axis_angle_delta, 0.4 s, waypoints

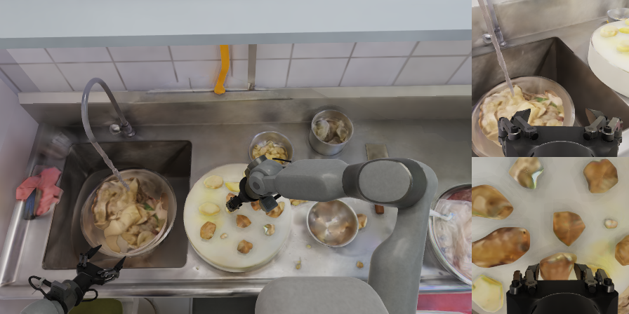R 457 69 105, 10 29 -95, -61 77 17, 57. L 290 456 135, 74 -30 -60, -39 -92 -2, 89. Camera 54 53 1255, 45 1 -89, 0 -100 -1

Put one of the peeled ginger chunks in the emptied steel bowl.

right position: -0.2 0.2 2.5; rotation: 0.13 -0.36 0.93 1.4; gripper: 6.9
